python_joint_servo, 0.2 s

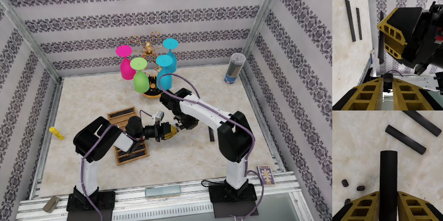R joints 38 110 89 -75 23 100, 307 -150 119, 17 -37 -92, -88 -47 2, 19. L joints -35 119 41 78 54 -91, 258 -68 131, -3 -100 -1, 2 -1 100, 10. Camera -127 -14 933, 53 -2 -85, -5 -100 0
right.servo_j([0.655, 1.917, 1.558, -1.306, 0.398, 1.737])
right.gripper.move(0.019)
left.servo_j([-0.617, 2.082, 0.724, 1.355, 0.936, -1.589])
left.gripper.move(0.010)

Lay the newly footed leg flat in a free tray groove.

right.servo_j([0.663, 1.901, 1.557, -1.332, 0.460, 1.760])
right.gripper.move(0.000)
left.servo_j([-0.629, 2.114, 0.745, 1.366, 0.919, -1.589])
left.gripper.move(0.005)
